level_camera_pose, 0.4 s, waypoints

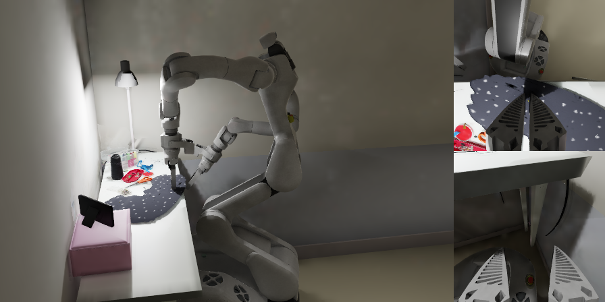R -193 959 2142, -57 82 8, 13 0 99, 119. L -230 800 1755, 0 100 1, 16 1 -99, 11. Base. Camera 820, 0 34 94, 100 0 0
R452740785443582508513500599119 L443700689500600501516501401011 B500500500

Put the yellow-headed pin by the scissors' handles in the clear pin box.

L443700689501600500517500401000
